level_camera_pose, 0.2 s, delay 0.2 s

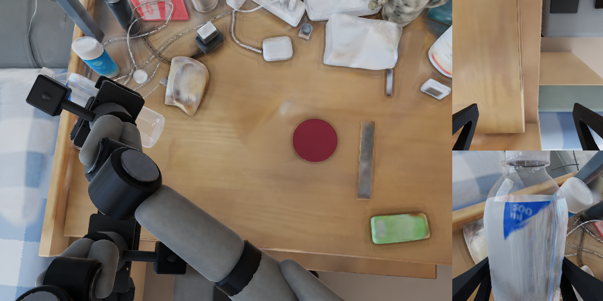R -247 612 182, -48 73 49, 51 -23 83, 57. L -199 643 -46, 0 100 -1, -7 -1 -100, 89. Camera 757, -7 98 17, 100 7 0
R438653296452573549551477583057 L450661239500600499493499400089

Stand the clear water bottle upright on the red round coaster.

R439654295453573549551476583045
